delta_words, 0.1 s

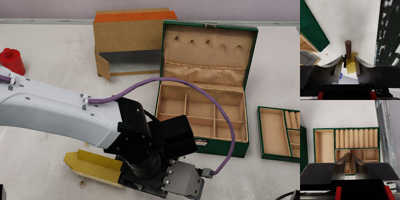R 399 674 491, 12 64 76, 99 -2 -13, 18. L -21 646 374, 15 96 26, -31 29 -91, 38. Camera 699, 1 74 67, 100 -1 0

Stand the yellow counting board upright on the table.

R open 1 L right 7 down 16 away 9 tipaway 0 open 1
